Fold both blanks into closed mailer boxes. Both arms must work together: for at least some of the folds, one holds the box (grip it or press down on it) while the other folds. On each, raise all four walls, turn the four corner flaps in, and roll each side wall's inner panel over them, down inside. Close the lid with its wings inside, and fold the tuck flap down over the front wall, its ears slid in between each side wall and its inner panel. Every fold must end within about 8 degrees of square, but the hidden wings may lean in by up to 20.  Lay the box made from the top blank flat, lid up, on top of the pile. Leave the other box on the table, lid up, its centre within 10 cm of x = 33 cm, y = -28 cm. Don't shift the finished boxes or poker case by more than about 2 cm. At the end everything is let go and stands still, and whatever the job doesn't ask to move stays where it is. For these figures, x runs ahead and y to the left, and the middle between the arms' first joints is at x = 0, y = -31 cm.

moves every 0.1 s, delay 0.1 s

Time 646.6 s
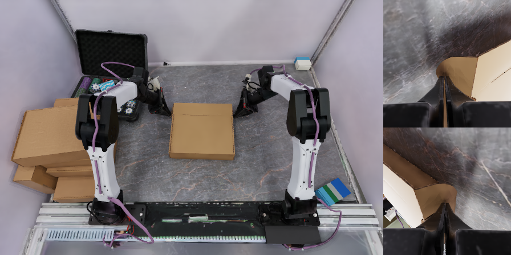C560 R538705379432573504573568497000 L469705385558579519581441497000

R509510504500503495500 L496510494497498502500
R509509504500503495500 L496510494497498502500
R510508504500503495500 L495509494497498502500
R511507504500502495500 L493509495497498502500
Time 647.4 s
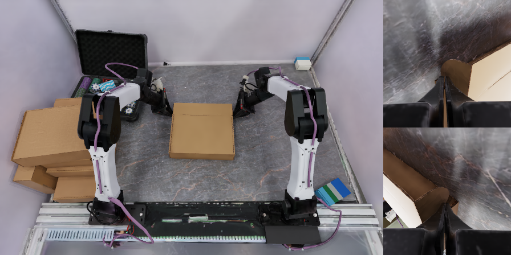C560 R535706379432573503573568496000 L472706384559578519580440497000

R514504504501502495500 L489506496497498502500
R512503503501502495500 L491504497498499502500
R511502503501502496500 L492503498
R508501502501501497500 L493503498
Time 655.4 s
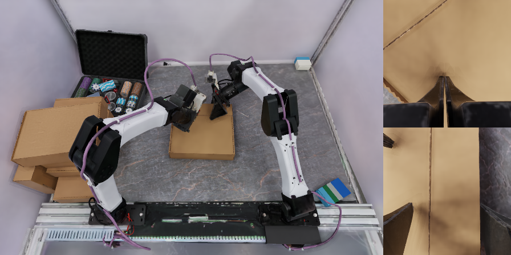C560 R511698380417551476504547588083 L490695361530588537580498440000

R498475498504500499500 L499511496
R499475496503500498500 L499511496
R499473493 L499511496
R499469490503501498500 L499511496
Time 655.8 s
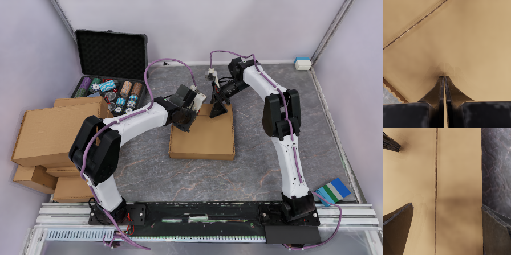C560 R511695380417551477503545589083 L490695361530588537580498440000

R499465487503501498500 L499511496
R499467483504501498500 L499511496
R499474481504500497500 L499511496
R499483481504500497500 L499511496
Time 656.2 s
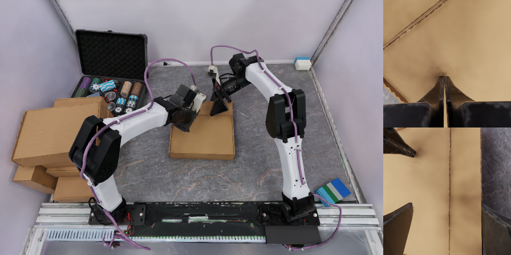C560 R510686376416551479503543590083 L490695361530588537580498440000

R499489485506501497500 L499511496
R500492490506501497500 L499511496
R500493493507502497500 L499511496
R500493496507502497500 L499511496
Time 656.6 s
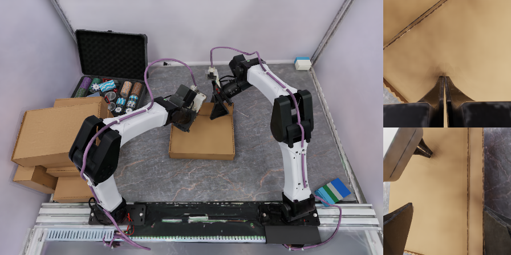C560 R510683372417551479502542591083 L490695361530588537580498440000

R501495494506502497500 L499511496
R501494496505501497500 L499511496
R500495496506501497500 L499511496
R500495495506501497500 L499511496
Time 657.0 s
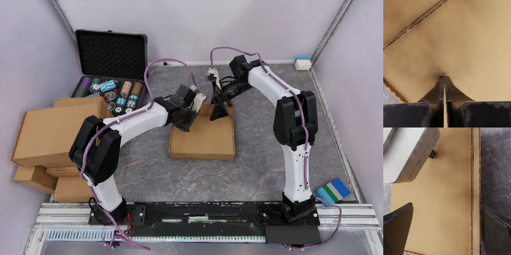C560 R510683370417552481503539592083 L490695361530588537580498440000

R501496495506501497500 L499511496
R501495497505501497500 L499511496
R501496500504502497500 L499511496
R501498500503502497500 L499511496
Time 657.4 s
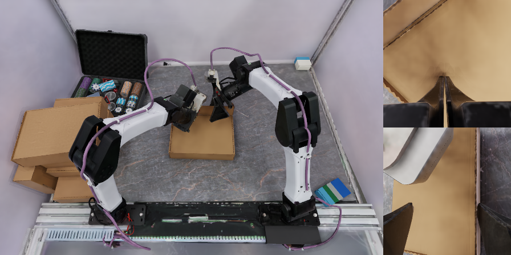C560 R510682369417552481502537593083 L490695361530588537580498440000

R502499500503502497500 L499511496
R502498500503501497500 L499511496
R501497500503501497500 L499511496
R500497501503501498500 L499511496
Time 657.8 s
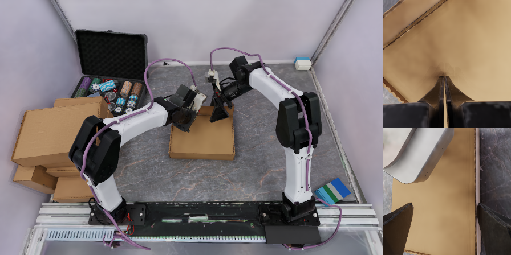C560 R510682368417553482504536593083 L490695361530588537580498440000

L499511496
L499511496
R501503500 L499511496
R501503500 L499511496
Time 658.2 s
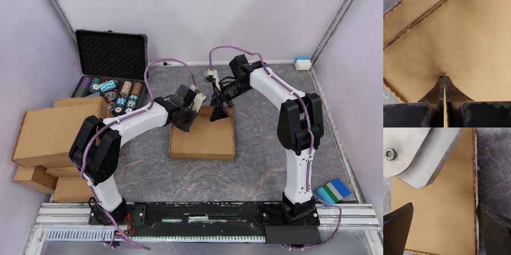C560 R510681369418555484505534594083 L490695361530588537580498440000

R501502499 L499511496
L499511496
L499511496
R500502503 L496496495
R500503505 L494482493
R500503505 L493479493
R504492509 L483463493
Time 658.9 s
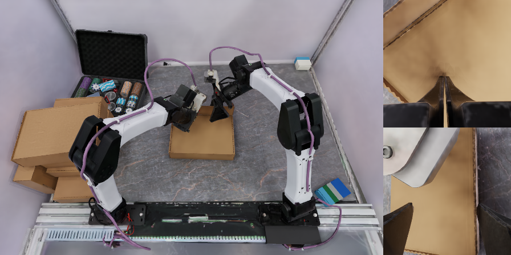C560 R510681369418555484505534594083 L489695360529588537580499440000

R508481514 L476446497
R515483517496503496500 L475443504502498499500
R522493515490507492500 L476447509501496499500
R529508509484510487500 L479462509498495500540
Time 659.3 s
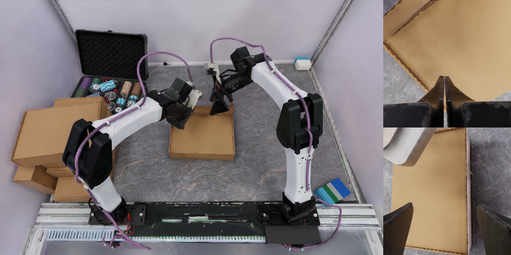C560 R510674373418555487506530595083 L484686360526590535580500441000

R531516506481512484500 L481475505494495502540
R530516504481513483500 L484481506493493502534
R530512504482514483500 L485486509492492503500
R529510504483515483500 L487491513491490502500
